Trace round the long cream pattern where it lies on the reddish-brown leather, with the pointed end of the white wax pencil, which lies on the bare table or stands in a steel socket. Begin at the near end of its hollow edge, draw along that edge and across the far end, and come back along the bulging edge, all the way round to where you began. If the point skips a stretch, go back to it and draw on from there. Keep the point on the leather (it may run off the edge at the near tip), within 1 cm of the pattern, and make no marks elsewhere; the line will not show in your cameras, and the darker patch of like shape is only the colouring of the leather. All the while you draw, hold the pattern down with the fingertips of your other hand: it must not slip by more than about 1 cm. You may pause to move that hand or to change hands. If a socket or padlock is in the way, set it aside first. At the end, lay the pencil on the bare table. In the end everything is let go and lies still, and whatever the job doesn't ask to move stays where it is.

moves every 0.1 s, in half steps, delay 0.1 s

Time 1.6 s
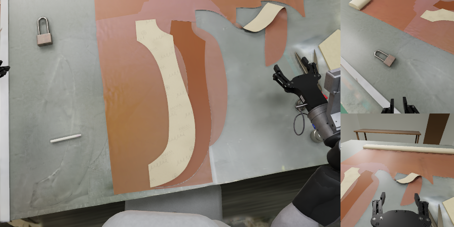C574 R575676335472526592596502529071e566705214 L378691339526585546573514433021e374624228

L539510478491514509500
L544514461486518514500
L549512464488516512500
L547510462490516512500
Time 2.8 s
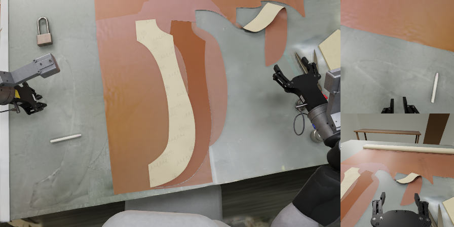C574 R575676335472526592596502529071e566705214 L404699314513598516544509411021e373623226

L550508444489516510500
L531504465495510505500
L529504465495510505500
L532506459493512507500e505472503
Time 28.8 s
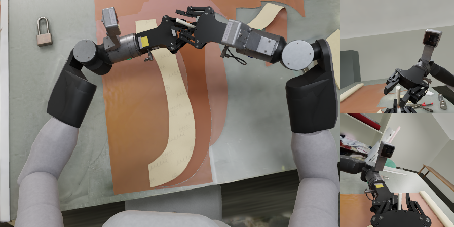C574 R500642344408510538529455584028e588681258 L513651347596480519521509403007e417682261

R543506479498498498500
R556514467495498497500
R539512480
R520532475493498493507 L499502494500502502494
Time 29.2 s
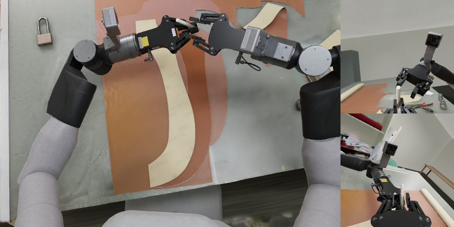C574 R509643340408512537528456585028e593681253 L513651347596480519521509403007e417682261

R514552461488494490507 L498508490499504504494
R518558459488494488505 L498510488499506506494
R512560458486496488500e539490464 L495516481497508509494
R507562456486496488500e541486463 L492520477496512511494
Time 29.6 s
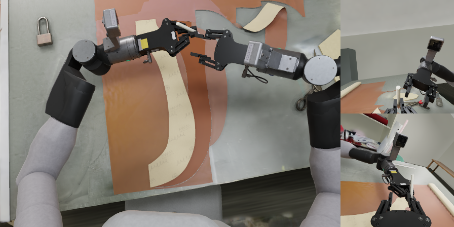C574 R511653332408521532522461590035e598681247 L513653344598484515517508402007e415681261

R505568455486494486500 L490522473496512513494
R501566455486492486500 L489524471494514515494
R497564454486492486500 L488528463495516517494
R497564456486494488500 L488530463495516517494
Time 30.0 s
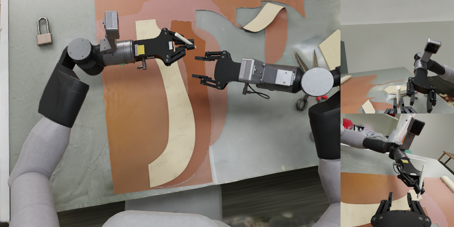C574 R512665323409533525514469594035e604678242 L511659337600494505505505400007e411679260

R493564455486494488500e527484476 L486532460495516517494
R491566453484494486500e525480480 L483534456493516517494
R491566455486494486500 L483534456493514517494
R489564455486494488500 L483534454493514519494
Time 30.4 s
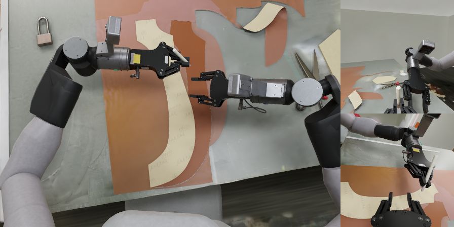C574 R510677314411542517508477597035e607676238 L508666328600506493493499400007e406676260

R489564453484494488500 L480536450493514519494e463470496
R489562453486492486500 L478534451493514519494e461466496
R487562453486492486500e512486496 L476538449491514522494
R487562453486492488500e512486496 L475536445491512520494
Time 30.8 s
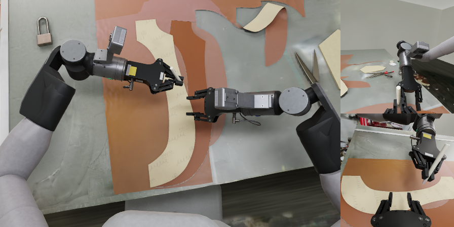C574 R508688306414551510503486599035e608676236 L505673319597517484485493401007e401672258

R489560455486494488500 L475538445491512520494
R490552461488494490500 L473540443489512518494
R492548463489494492500 L473538442489510518494e463466484
R492546463489496492500 L471540442489510518494e461462484
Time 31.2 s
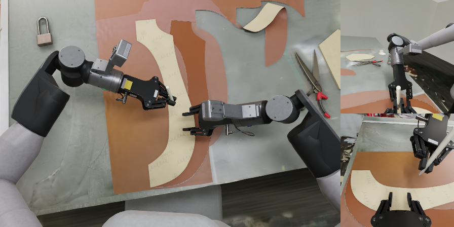C574 R506700298418558501498494600035e610675235 L500680307592528474478483404007e396669255

R494530477493496493500 L478524465494506513494
R496524486e505490503 L480520465494504511494
R497526492498500498500e507490503 L474526451490506514494
R503534491495500497500 L469536442488508516494
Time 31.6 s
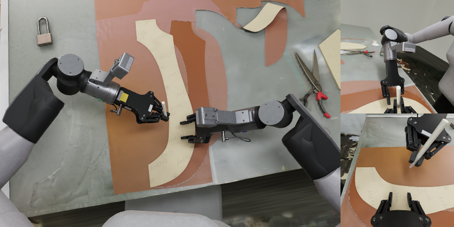C574 R505707294421561497496499600035e610674235 L495687297587535466475473407007e390663252

R501520494 L480524465494504511494e478472491
R502516498 L480522463491504509494e478468489
R500516500 L472528452490504514494
R500520500 L467532442488504514494
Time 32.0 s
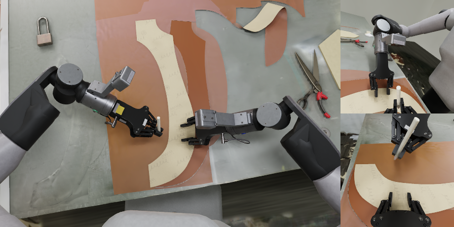C574 R506710294421561496495500600035e610674235 L491692289584539462474466409007e386660249

R498512498 L480520463491504509494
R500510498 L480522465491504509494
R500508498e505492503 L477524459491504509494
R500510498e505492503 L475526457489502510494e483474484
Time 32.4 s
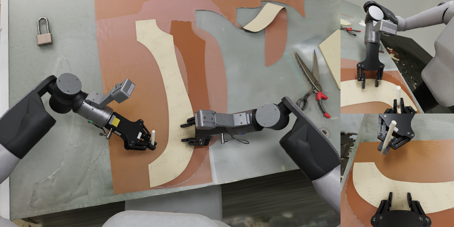C574 R506712293421561496495500600035e610674235 L486696281579543457475459413007e383657246

R500506500 L483518470493502507494e487474492
R500504502 L487518484497502507494
R502504500 L492520489
R502504500 L493522491
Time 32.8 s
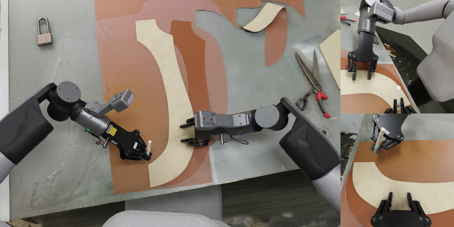C574 R505712293421561496495500600035e610674235 L483701275577544453475453415007e381654244

R502504500 L493518491498500502494
R500504500 L495516495
R500504500 L495512497e499486506
L498512500e499484508
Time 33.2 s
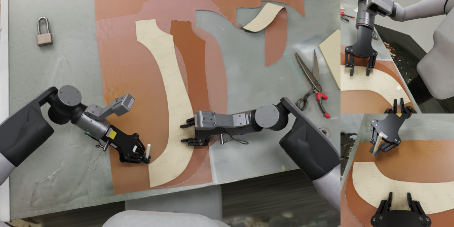C574 R505712293421561496495500600035e610674235 L482704273576544453475452416007e381654243

L497510505
L497510505
L498512502
L498508502
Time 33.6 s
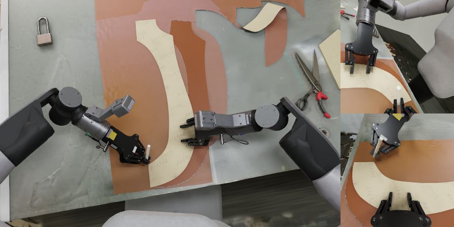C574 R505712293421561496495500600035e610674235 L482706273576544453476452416007e381653244

L500504500
hold
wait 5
L500506502
L500510502498500500494
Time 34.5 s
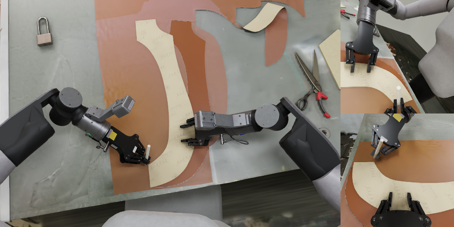C574 R505712293421561496495500600035e610674235 L482707273576545453476452415007e381653244

L500510502
L498510500
L498510500
L500508500e502490510
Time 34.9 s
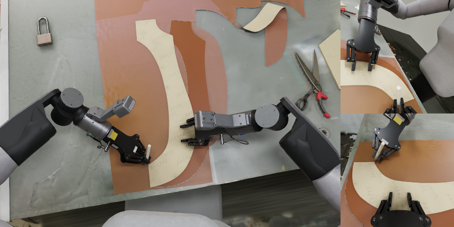C574 R505712293421561496495500600035e610674235 L482709274576544453476452416007e381653245

L500508500e502488512
L498506502
L496504503
L496504503
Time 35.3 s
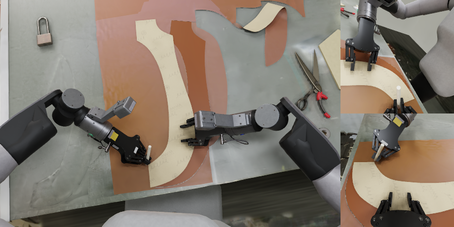C574 R505712293421561496495500600035e610674235 L482709273576544452475452416007e382652246

L496504503
L496504503
L496504503
L496504503
L496504503
L501502506500500500494
L506500511
L510500515
L512502514500500500494
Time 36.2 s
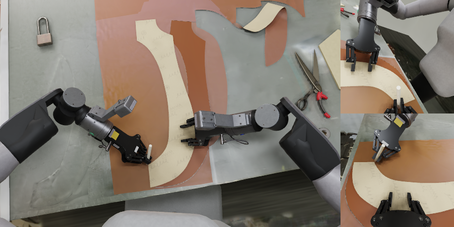C574 R505712293421561496495500600035e610674235 L483709274576543452475451416007e382653247

L512502512
L512500512502502502494e509492521
L512500514e510488523
L512502514
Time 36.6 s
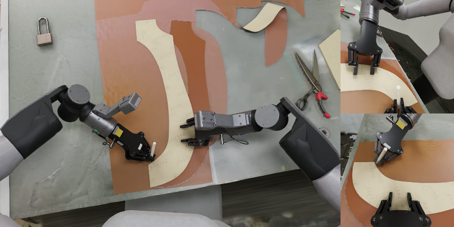C574 R505712293421561496495500600035e610674235 L485709276576543451474451417007e384653250

L512500514
L514500514
L514500514
L514500514
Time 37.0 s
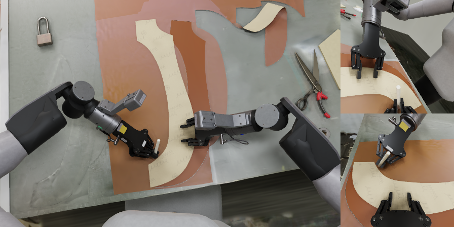C574 R505712293421561496495500600035e610674235 L488709278575544451473452417007e386653254

L513500516e512492522
L513500516e512488524
L511502517
L513500516
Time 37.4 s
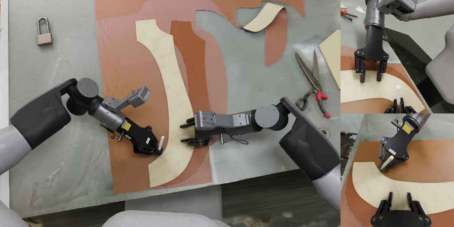C574 R505712293421561496495500600035e610674235 L491709280575544451474452417007e388652257

L513500518
L513500518
L511500521
L511500521
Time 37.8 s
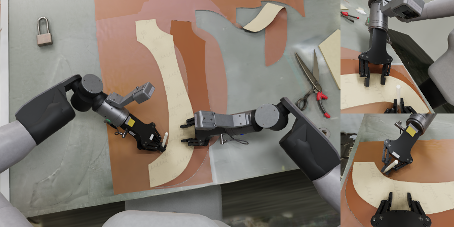C574 R505712293421561496495500600035e610674235 L493709283575544451473452417007e390652259

L510500523500496500494e511490517
L510500523e509486517
L505502521
L506502523502496500494
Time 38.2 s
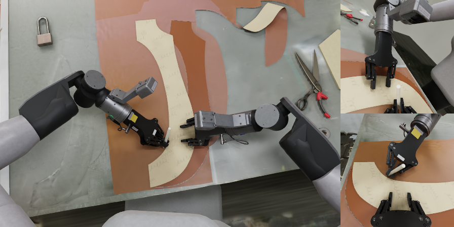C574 R505712293421561496495500600035e610674235 L495709286576543452474451416007e392651262

L506500523
L506500523502494502494
L504500526502494502494
L502500526500494500494
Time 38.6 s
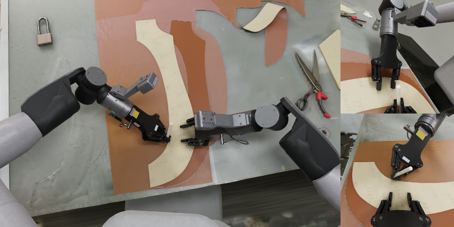C574 R505712293421561496495500600035e610674235 L496709290577544454477452415007e394651264

L500502528500494500494
L500502526500494500494e505490509
L500500526500494502494e505488509
L500502526502494502494
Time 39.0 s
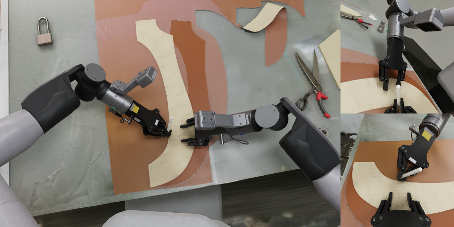C574 R505712293421561496495500600035e610674235 L497709295579543456480451415007e395651265

L500502528502492500494
L498500529500492500494
L498502527500492502494
L500502526500492502494
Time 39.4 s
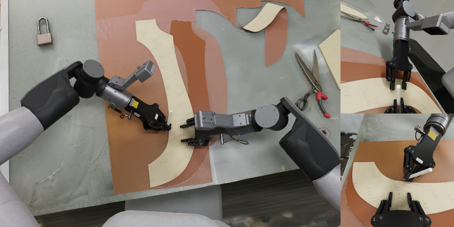C574 R505712293421561496495500600035e610674235 L497709299581543460483452414007e395651266

L498500529500492500494
L499500531500492500494
L498502529502492500494
L498502537502490502494
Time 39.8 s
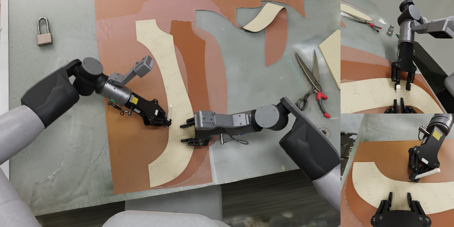C574 R505712293421561496495500600035e610674235 L497709303582543463487451414007e396651267

L498500529500492502494e505490507
L498500529500492500494e505490509
L496502529502492500494
L496502529502492502494
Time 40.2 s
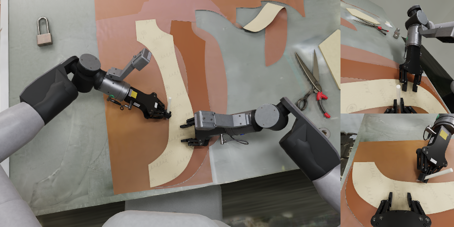C574 R505712293421561496495500600035e610674235 L497709308584543468491452413007e397650268

L497502531500492502494
L495502533500492502494
L495502531500492502494
L495502531500492502494
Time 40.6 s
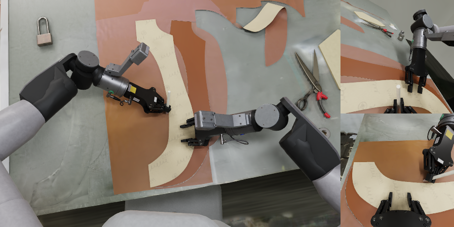C574 R505712293421561496495500600035e610674235 L496709314586543472496452413007e398650269

L495502533500492500494
L493502531502492500494
L494502529502492500494
L496502527500492502494
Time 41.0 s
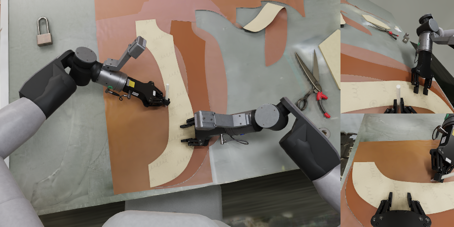C574 R505712293421561496495500600035e610674235 L495709319587543476500452412007e399650269

L497502519500494502494
L497502517500494500494
L495502519
L495502517500496500494
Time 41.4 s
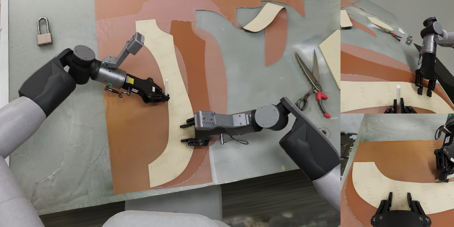C574 R505712293421561496495500600035e610674235 L495709322588543479502452412007e399650270

L496502513
L496502515500496502494
L496502515500494502494
L496502515
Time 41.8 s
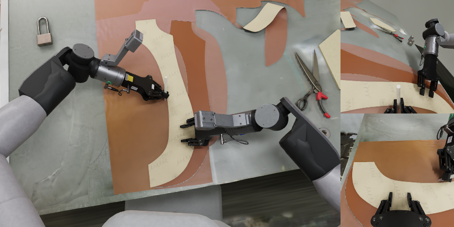C574 R505712293421561496495500600035e610674235 L495709324588543480504452412007e400651270

L496502511
L497502507
L497502505
L497502505
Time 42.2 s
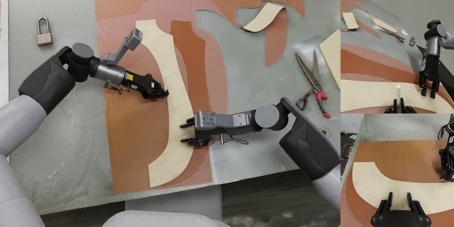C574 R505712293421561496495500600035e610674235 L495709325588544481505452412007e400651270

L499502504
L499502504
L497502505
L497502505
L498502510
L497502517500496500494
L494502523502492500494
L494502525502492500494
L492502526500492500494
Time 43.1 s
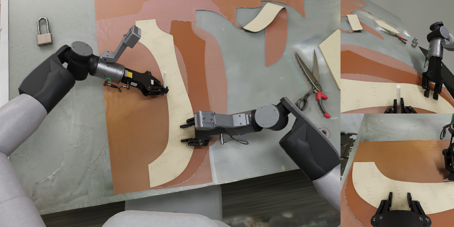C574 R505712293421561496495500600035e610674235 L494709329589543485508453412007e401651271

L492502528500492500494
L494502525500492500494
L494502525500492500494
L494502525500492500494
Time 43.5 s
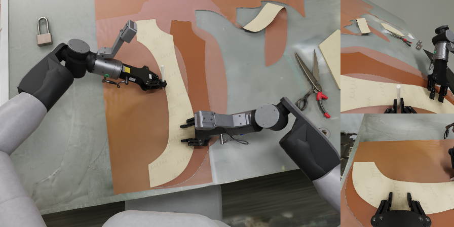C574 R505712293421561496495500600035e610674235 L493709334589543489512453413007e402651271

L492502526500492500494
L492502526500492500494
L494502525498492500494
L494502525498492500494
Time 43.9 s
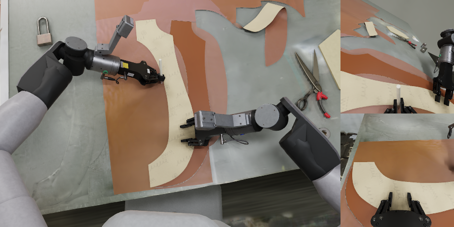C574 R505712293421561496495500600035e610674235 L491709339590543494517453413007e403652272

L492502526500492500494
L492502524500492500494
L492502524500492500494
L492502524500492500494
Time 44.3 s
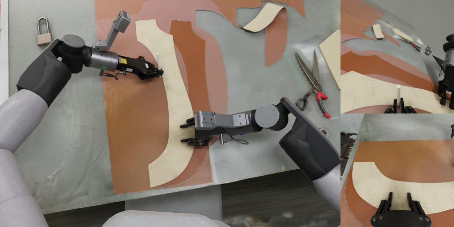C574 R505712293421561496495500600035e610674235 L490709344590543499522453414007e404652273

L492502524500492500494
L492502524498492500494
L492502524498490500494
L490502524500490500494
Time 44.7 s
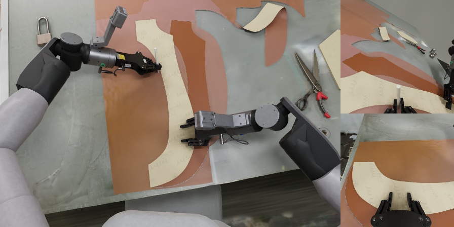C574 R505712293421561496495500600035e610674235 L489709348590543502525453416007e405652273

L487502530502490502494
L484502539502488502494
L479500546502486502494
L481502531500488502494
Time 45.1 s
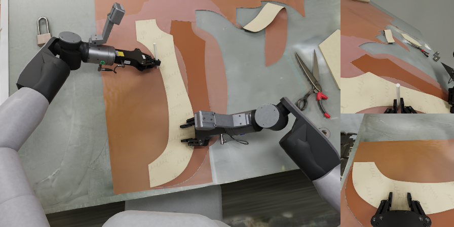C574 R505712293421561496495500600035e610674235 L487709353590543508530452417007e405653274

L488502524500490502494
L486502525500492500494
L486502525500492500494
L485502523500492500494
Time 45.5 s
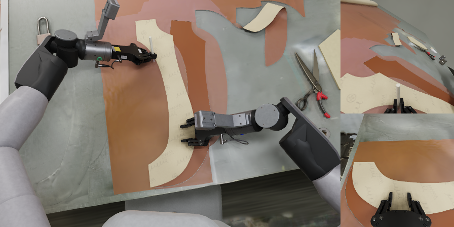C574 R505712293421561496495500600035e610674235 L484709359589544514536453419007e406653274

L487502522500492500494
L487502522500490500494
L487502520498490500494
L485502519498492500494
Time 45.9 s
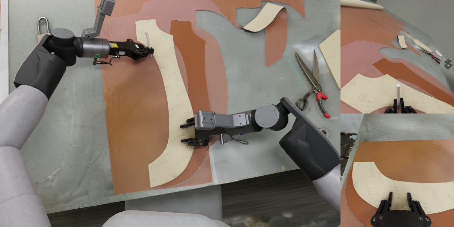C574 R505712293421561496495500600035e610674235 L482709363588544519541453422007e407653274

L481502521500492500494e504512497
L483502523499492504494e502508498
L485502521497490507494
L483502521496490513494
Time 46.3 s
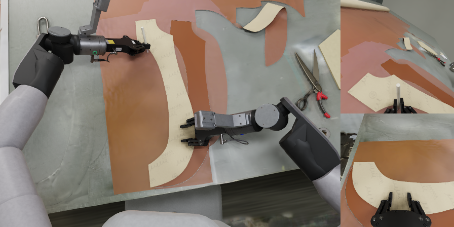C574 R505712293421561496495500600035e610674235 L479709367586546523545453424007e407654274

L481502521496490515494
L479502521496490515494
L480502517494492515494
L478502518495492517494
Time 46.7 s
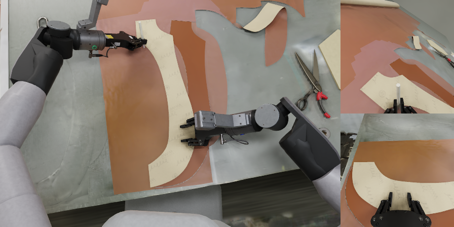C574 R505712293421561496495500600035e610674235 L475710371578556528556456430007e407651275

L476502518495490517494
L476502518494488515494
L478502514494490513494
L481502511496492511494
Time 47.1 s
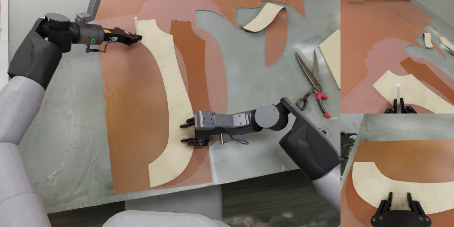C574 R505712293421561496495500600035e610674235 L471710374571564531565460435007e408649276

L483502509497492509494
L489500508497494507494
L493500509497494507494
L496500513497492507494
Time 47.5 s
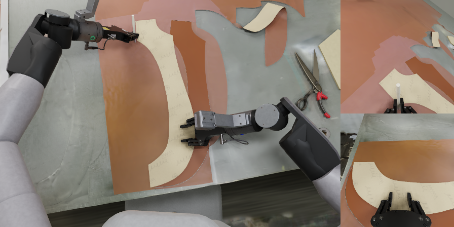C574 R505712293421561496495500600035e610674235 L468710377564569533571462440007e409647277

L500500514497492505494
L502500510
L501500508498496502494
L500500510498494502494
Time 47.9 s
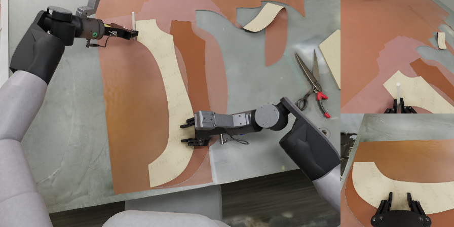C574 R505712293421561496495500600035e610674235 L468710379561571534574463443007e410647278

L500500510498494502494
L500500510498494502494
L500500512498494502494
L502498510
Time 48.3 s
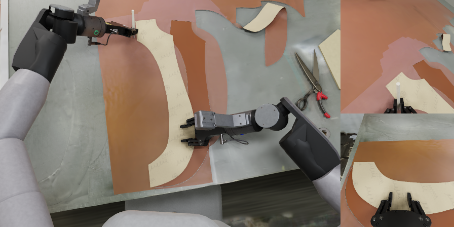C574 R505712293421561496495500600035e610674235 L468711381558573536577464447007e412647279

L501498504
hold
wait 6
L503502506500496500494
L502504512502494500494
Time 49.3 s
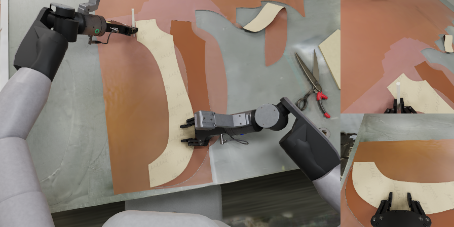C574 R505712293421561496495500600035e610674235 L467711382557573536578465449007e413647280

L506502515
L504502516502496498494
L500502516504494499494
L498502514504494499494
